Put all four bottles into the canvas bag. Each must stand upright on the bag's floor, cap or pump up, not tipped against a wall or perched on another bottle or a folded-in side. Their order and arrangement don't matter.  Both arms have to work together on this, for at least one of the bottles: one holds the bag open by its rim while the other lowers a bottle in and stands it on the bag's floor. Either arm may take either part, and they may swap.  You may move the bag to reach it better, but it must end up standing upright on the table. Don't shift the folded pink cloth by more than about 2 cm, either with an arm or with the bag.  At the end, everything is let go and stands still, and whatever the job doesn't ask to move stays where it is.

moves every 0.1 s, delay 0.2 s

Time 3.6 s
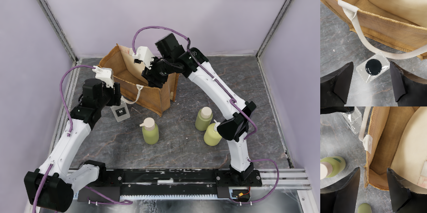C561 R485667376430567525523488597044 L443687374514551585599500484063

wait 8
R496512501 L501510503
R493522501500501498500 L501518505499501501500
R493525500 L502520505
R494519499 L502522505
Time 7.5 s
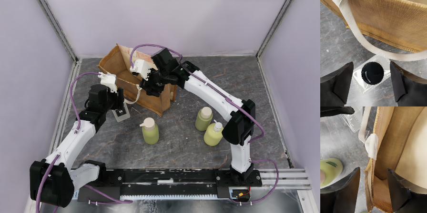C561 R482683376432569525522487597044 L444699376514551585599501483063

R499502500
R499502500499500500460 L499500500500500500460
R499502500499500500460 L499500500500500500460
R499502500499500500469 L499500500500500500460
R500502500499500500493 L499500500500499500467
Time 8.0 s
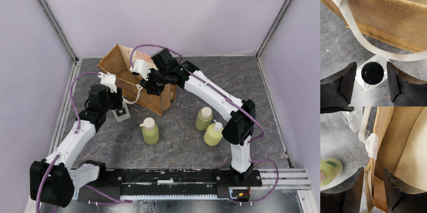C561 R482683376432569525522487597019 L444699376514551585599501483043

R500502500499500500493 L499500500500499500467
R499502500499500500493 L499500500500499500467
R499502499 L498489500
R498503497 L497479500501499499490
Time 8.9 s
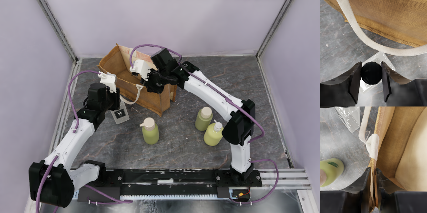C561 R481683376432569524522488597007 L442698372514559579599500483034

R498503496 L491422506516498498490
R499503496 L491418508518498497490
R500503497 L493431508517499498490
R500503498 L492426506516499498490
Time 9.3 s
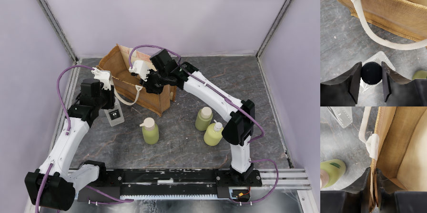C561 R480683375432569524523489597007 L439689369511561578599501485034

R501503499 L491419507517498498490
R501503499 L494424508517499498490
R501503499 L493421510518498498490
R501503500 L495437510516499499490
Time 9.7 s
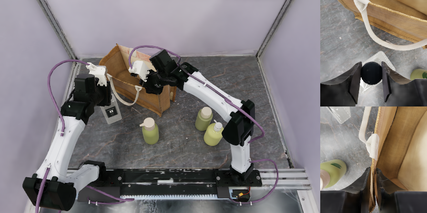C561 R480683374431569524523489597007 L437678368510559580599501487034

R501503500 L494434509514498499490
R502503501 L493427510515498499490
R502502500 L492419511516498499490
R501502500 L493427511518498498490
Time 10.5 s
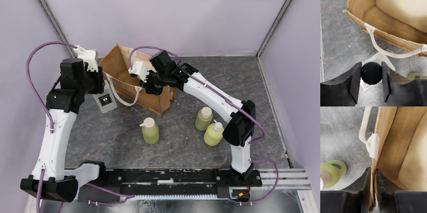C561 R480683374431568524522488597007 L435661370509557582599501488034

R501502500 L496435512519498498490
R501502500 L496439511519498498490
R501502500 L496444509517498499490
R501502500 L495447508516498499490
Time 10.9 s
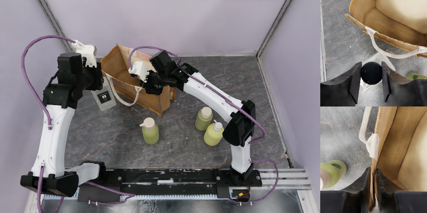C561 R480683374431568524522488597007 L435654371509555583599502488034

R501502500 L495448508516498499490
R501502500 L495448508517497499490
R501502500 L495447508518497499490
R501502500 L495449507518497499490
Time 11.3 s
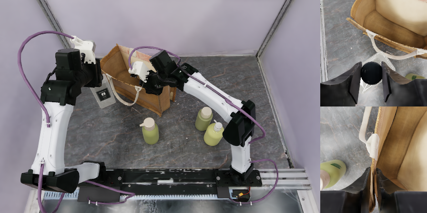C561 R480683374431568524522488597007 L435652372509556583599502488034

R501502500 L496451507518498498490
L496454506517498498490
L496454506517498498490
R501502499 L496454507517498498490
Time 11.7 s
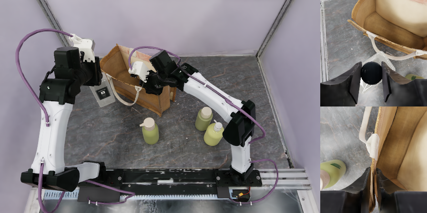C561 R480683374431568524522488597007 L435651372509555583599502489034

R501502500 L496454507517498499490
R501502500 L496456507517498499490
R501502500 L497465507514498499490
L497476507511498499490
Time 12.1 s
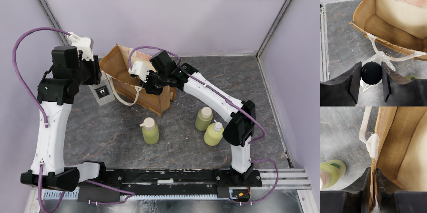C561 R480683374431568524522488597007 L435645372509551585599502489034

R501502500 L498483505508499499490
R501502500 L499487503506499499490
R501502500 L500490501505500499490
R501502500 L501492500504500499490
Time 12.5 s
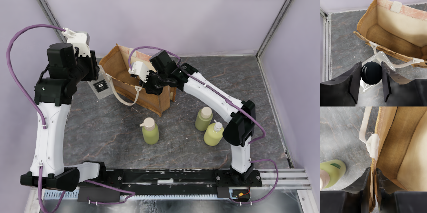C561 R480683374431568524522488597007 L434641374507546589600502491034

R501502499 L501495499
R501502499 L501497498
R501502500
R501502500 L501504500
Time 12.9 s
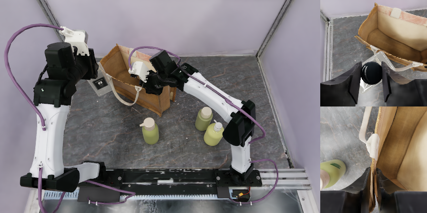C561 R480683374431568524522488597007 L434639374507542590600502491034

R501502499 L501505501
R501502499 L501505501
R501502500 L501505501
R501502499 L501505501
R501502500 L501505501
R501502499 L501505501
R501502499 L502496504
L503488507500500500490
L506472517503499499490
L508459525505498498490
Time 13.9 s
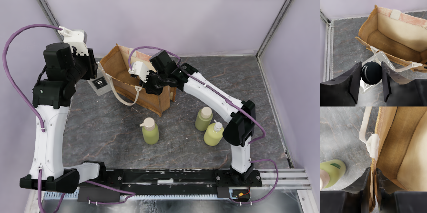C561 R480683374431568524522487597007 L434638374507541591600502491034

L514462532505498497490
L518471536505499496490
L519485537502499496490
L519494540501498497490
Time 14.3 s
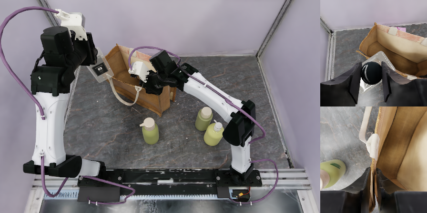C561 R480683374431568524522487597007 L436626382507534594600501492034

L519495543503497497490
L517496537503497497490
L515497537505497497490
L514496539506496496490
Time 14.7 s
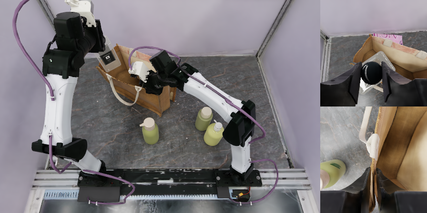C561 R480683374431568524522487597007 L443627396507535593600499493034

L510493530507496496490
L506501530506496497490
L503509528505495497490
L501507522505496498490
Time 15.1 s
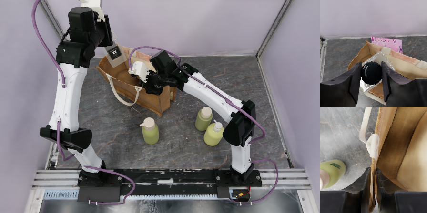C561 R480683374431568524522487597007 L446630406506535594600497495034

L496521520502495498490
L491530517500494499490
L490527514500494499490
L488525508500494499490
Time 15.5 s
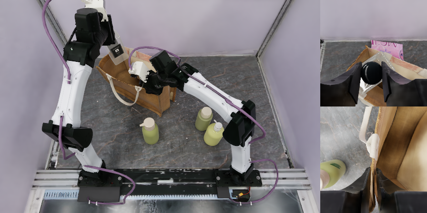C561 R480683374431568524522487597007 L446638413503534594600496498034

L483516505503492498490
L483507504506492498490
L484509503505492498490
L486510503505491498490
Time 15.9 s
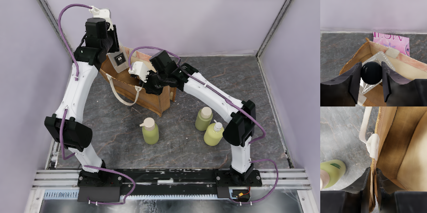C561 R480683374431568524522487597007 L445652416500541591600497501034

L488508504506491498490
L490512506505490498490
L490516507504489499490
L492519510503489499490
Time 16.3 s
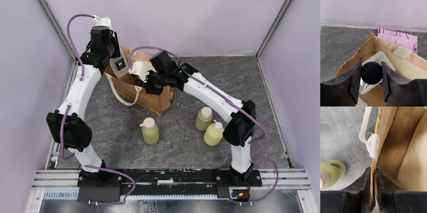C561 R480683374431568524522487597007 L443663418495543590600497507034

L493527512501489499490
L494535515498488500490
L496540516496489500490
L498548516494489501490
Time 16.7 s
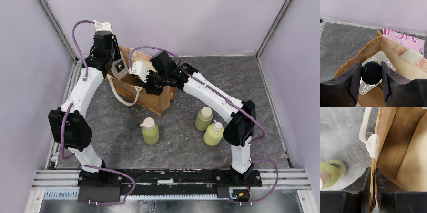C561 R480683374431568524522487597007 L440670421487542590598496517034

L499549513493489501490
L500540509494490501490
L500534507495491501490
L498528505496491502490
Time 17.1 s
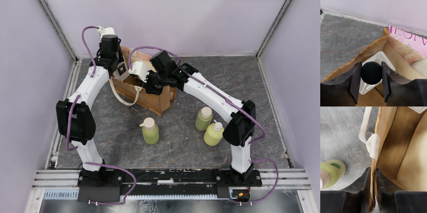C561 R480683374431568524522487597007 L440683426479547586597497525034

L498523505497491502490
L497519504498492502490
L498517502498494502490
L498513500499495502490
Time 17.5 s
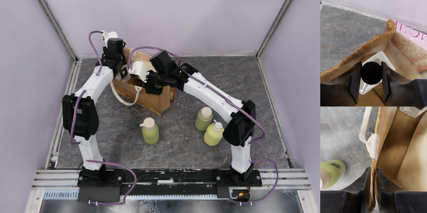C561 R480683374431568524522487597007 L440690428475550583595498530034

L498511498499496502490
L498514497499497502490
L499517496497497502490
L499520495496497503490
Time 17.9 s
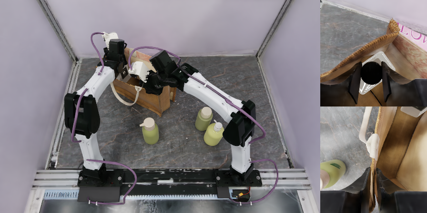C561 R480683374431568524522487597007 L439692430473549583595497532034

L499520495496497503490
L498519494496497503490
L498518494496497503490
L499516494496498502490
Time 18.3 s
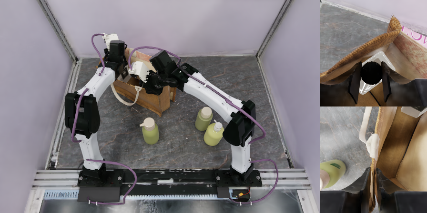C561 R480683374431568524522487597007 L439694430473548584595497532034

L498515494496498502490
L498514494496498503490
L498513494495498503490
L499512494496498502490
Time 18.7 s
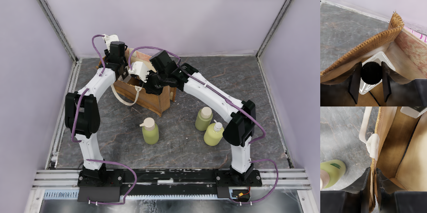C561 R480683374431568524522487597007 L439695430473548584595497532034

L499511495496498502490
L498510495496499502490
L498508496496499501490
L498506496497500501490
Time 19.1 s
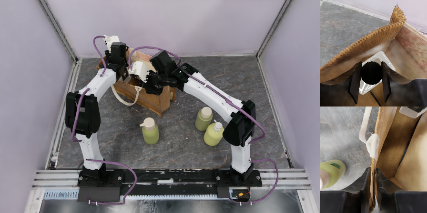C561 R480683374431568524522487597007 L440696429471548583594498534034

L498505496497500501490
L499503497
L499502498
L499501498
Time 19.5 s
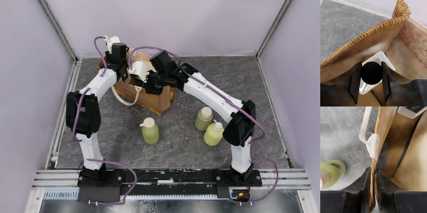C561 R480683374431568524522487597007 L439697429471549582594499534034

L499501499
hold
hold
L500501499499500500515
L500501499499500500515
L500501499499500500514
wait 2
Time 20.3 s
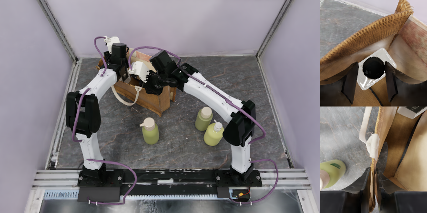C561 R480683374431568524522487597007 L439697429470549582594500535047

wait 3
L501502499
L501502499
L501502499
L501502499
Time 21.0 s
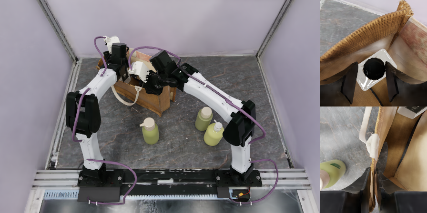C561 R480683374431568524522487597007 L439697429470549581594500535047

hold
hold
hold
hold
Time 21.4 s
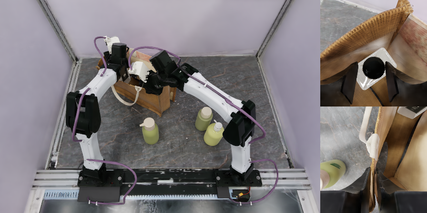C561 R480683374431568524522487597007 L439697428470550581594500534047

R500501500499500500527
R500502500499500500527
R500501500500500500524
R495490504503500503500
R493483506504500505500
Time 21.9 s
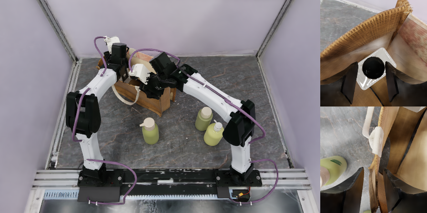C561 R482687373435572522522490597032 L439697428471550581594500534047

R492482506505500506500
R492482506504500506500
R492473506504500506500
R493465506504499506500
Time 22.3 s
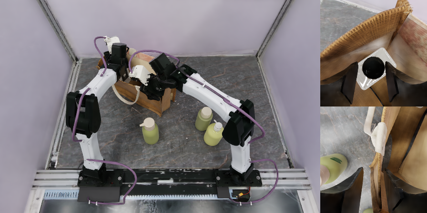C561 R482688373435573522522490597033 L439697428471550581594500534047

R496455504503499505500
R502458499500499503500
R505473494497499500500
R517480491495502498500 L501491496500501501500
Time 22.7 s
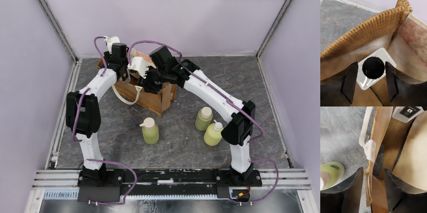C561 R479672376429565528523484596033 L439697428471550581594500534047

R527483490493505497500 L503481491
R539487495493510497510 L506469486499503502500
R549488500494514498510 L509456481500504502500
R554490502496517499508 L513446480501505502500
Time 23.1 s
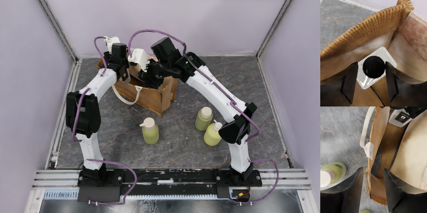C561 R482665374429565528525486596035 L439698427470552580594501534047

R558486499497518500500 L517442479502508502500
R556481497500518501500 L519446478501510503500
R553480499501519502500 L521452477499511504500
R539487500501514502500 L516468482498509504500
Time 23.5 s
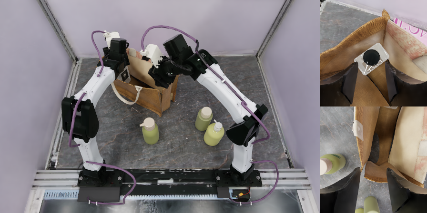C561 R496664376436568536540490591043 L443683422474550583595500530047

R538490502501515502500 L520471482498512505500
R539492503501515502500 L524473479498514505500
R546493503501517502500 L530467477498517505500
R553489503503519503500 L536463476500520504529
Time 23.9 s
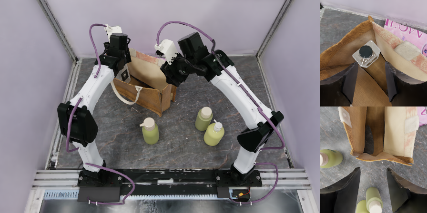C561 R506661376440567543551491586043 L448675419479550584597501523047

R554486502504520504500 L538462475501521503529
R550486501505519504500 L535470476501521504521
R549488501505519504500 L536477477500521504500
R550492502504520504500 L538482478500522504500
